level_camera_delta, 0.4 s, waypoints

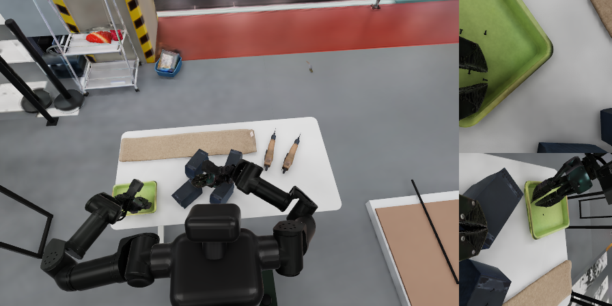R -200 1278 565, -80 60 9, 11 -1 99, 0. L -447 1387 503, 25 89 37, 83 0 -57, 16. Camera 1408, -1 87 50, 100 2 0

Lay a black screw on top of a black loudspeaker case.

R501503499499500499500 L501506500500500500501
